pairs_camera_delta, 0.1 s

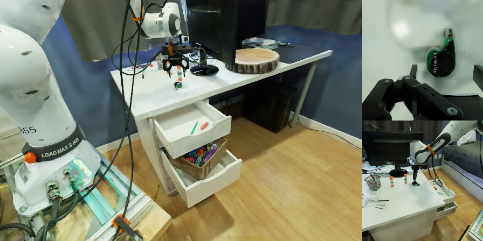R -22 -250 998, 9 81 57, -100 9 3, 76. Camera 438, -9 -81 -58

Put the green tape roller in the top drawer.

position x=+2 y=+20 z=+19 rotation rx=-0.2 ry=-1.8 rz=-1.2
